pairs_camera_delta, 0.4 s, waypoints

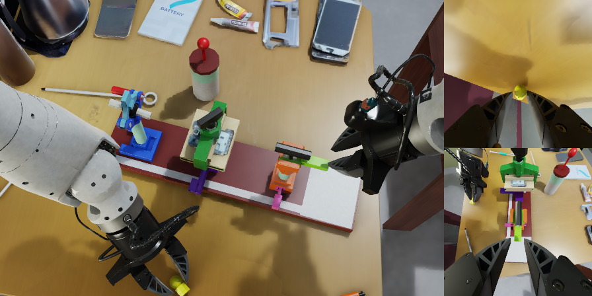R 178 15 714, -48 24 85, 28 -87 40, 25. L -77 224 789, 43 76 49, 74 -61 28, 36. Camera 834, 0 -41 -91

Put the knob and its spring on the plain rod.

R: position x=+0 y=+0 z=+0 rotation rx=+0.0 ry=+0.1 rz=+0.0 grip=+1 | L: position x=+6 y=+11 z=+6 rotation rx=+0.0 ry=+0.0 rz=+0.1 grip=+1
